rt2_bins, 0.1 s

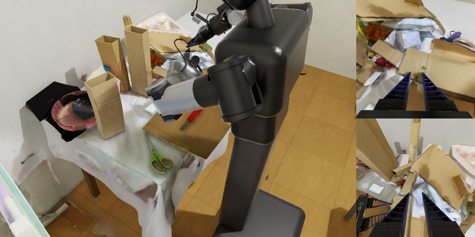R 435 -342 197, 77 25 -59, 28 -96 -4, 36. L 374 -230 75, 36 -68 -64, -88 -47 0, 31. Camera -185 788 928, 37 -61 -70, -86 -52 0

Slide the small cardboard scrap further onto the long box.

0 128 128 128 128 128 128 167 129 128 127 128 128 128 187
